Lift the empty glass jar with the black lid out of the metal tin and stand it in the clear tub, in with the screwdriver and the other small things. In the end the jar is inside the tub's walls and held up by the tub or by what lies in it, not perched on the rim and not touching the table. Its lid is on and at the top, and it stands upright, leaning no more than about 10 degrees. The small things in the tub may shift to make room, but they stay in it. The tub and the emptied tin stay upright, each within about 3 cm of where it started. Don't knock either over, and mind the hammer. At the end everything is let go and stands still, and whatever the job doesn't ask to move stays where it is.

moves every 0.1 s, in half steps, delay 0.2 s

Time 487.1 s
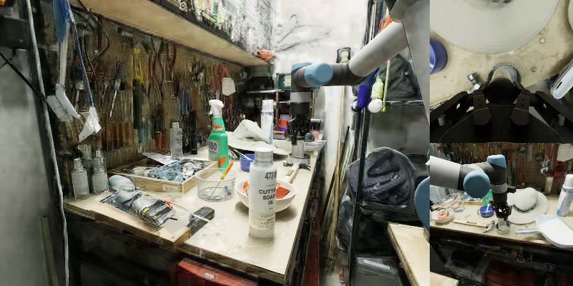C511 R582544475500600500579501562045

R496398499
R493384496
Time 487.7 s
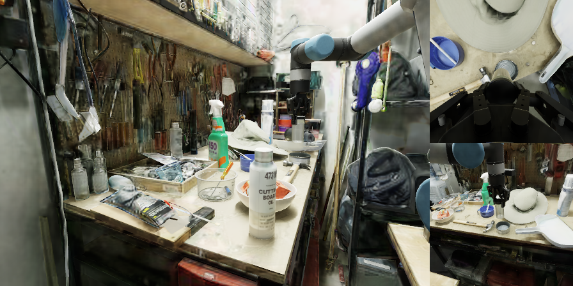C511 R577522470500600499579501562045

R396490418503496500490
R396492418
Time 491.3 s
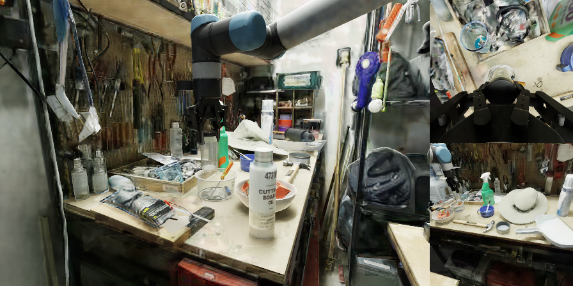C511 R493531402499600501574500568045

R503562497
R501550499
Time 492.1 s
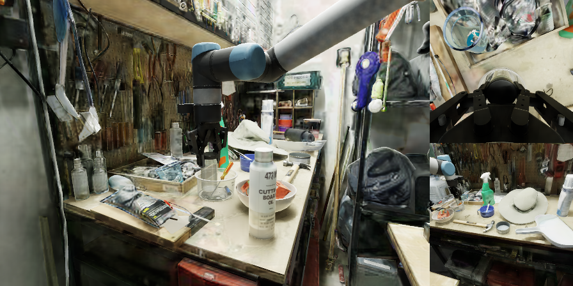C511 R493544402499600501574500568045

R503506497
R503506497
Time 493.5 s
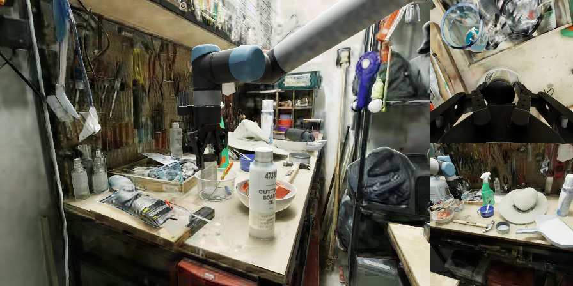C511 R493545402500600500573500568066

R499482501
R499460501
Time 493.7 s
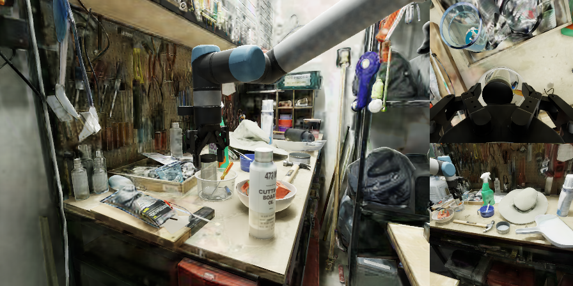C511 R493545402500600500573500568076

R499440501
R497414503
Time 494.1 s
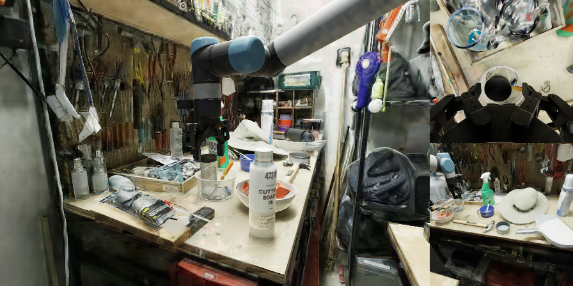C511 R494538402501600499573500568076

R499406501
R499424501
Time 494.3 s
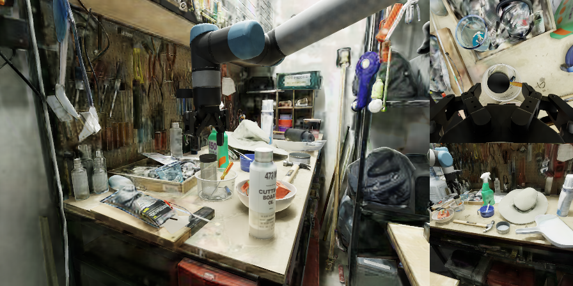C511 R493529402501600499573500568076

R499436501
R499462501
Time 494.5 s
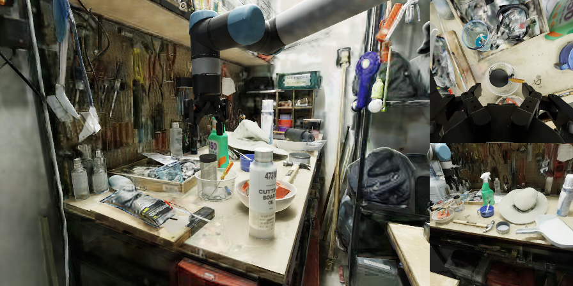C511 R493523402501600499573500568076

R499476501
R499488501
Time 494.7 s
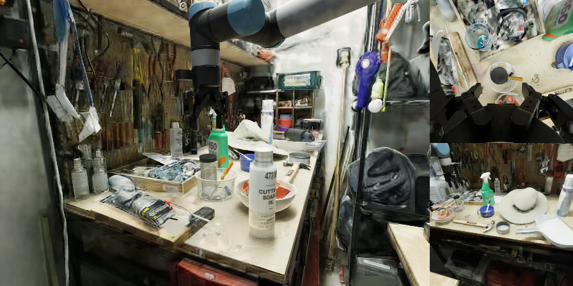C511 R493519402501600499573500568076

R499488501
R500492500
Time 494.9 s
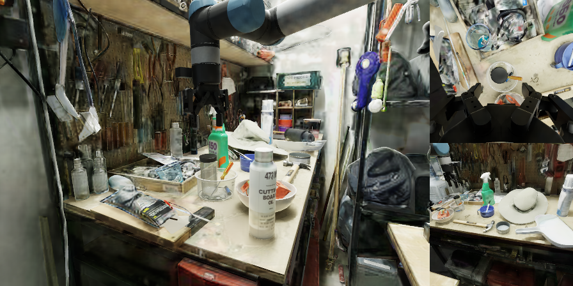C511 R493519402501600499573500568076

R500496500
hold
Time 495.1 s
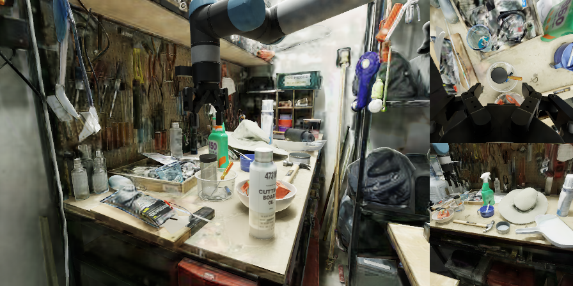C511 R493518402500600500573500568076

hold
hold
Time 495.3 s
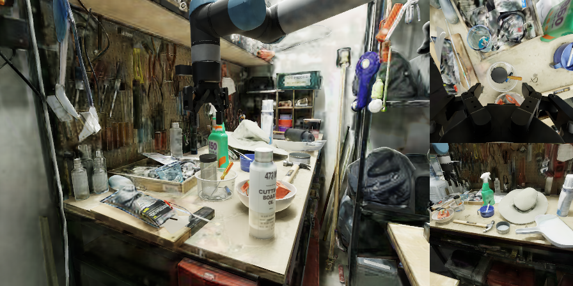C511 R493518402500600500573500568076

hold
hold
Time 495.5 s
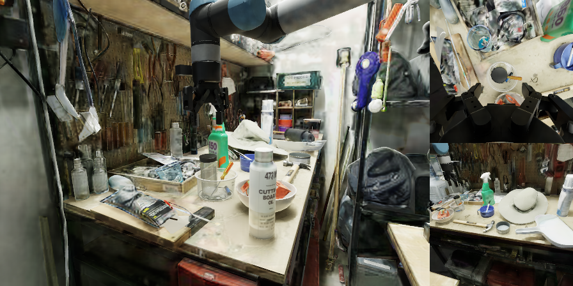C511 R493518402500600500573500568076

hold
hold
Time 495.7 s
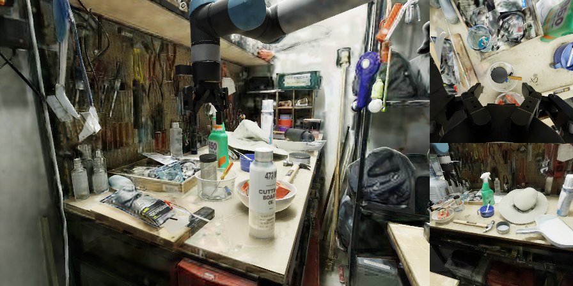C511 R493518402500600500573500568076

hold
hold
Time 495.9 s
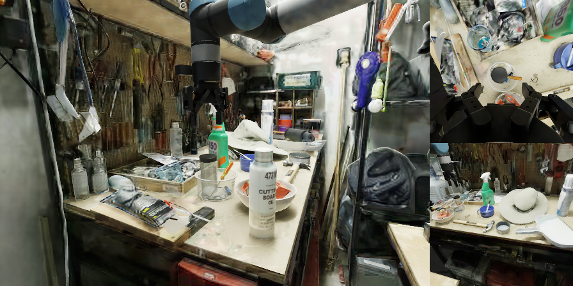C511 R493518402500600500573500568076

hold
hold
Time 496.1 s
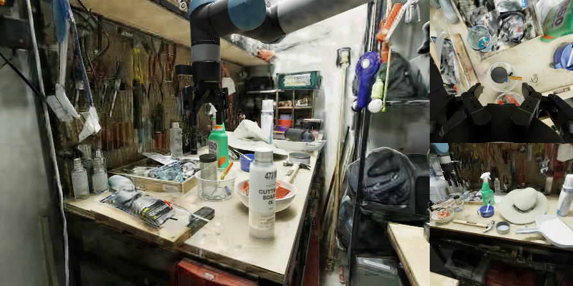C511 R493518402500600500573500568076

hold
hold
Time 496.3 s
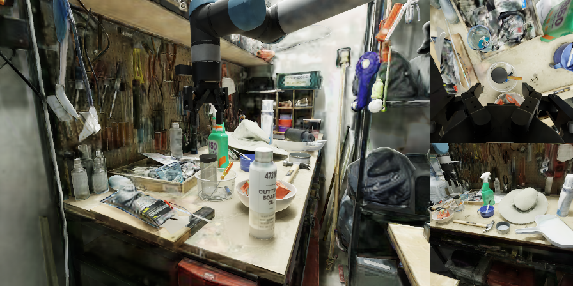C511 R493518402500600500573500568076

done
